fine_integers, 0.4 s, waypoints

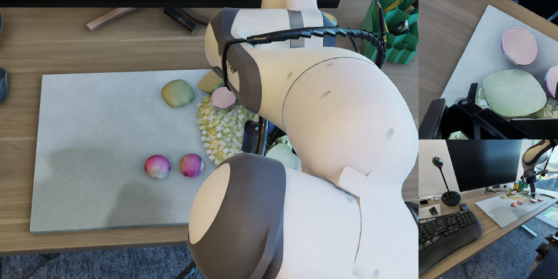R 621 -192 42, -43 -5 -90, -47 86 18, 89. Camera 152 -2 861, 54 -7 -84, -3 -100 6
62110,-19240,4233,7209,-25943,-938,8860

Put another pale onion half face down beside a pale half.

62096,-19640,3833,7158,-26002,-563,4869
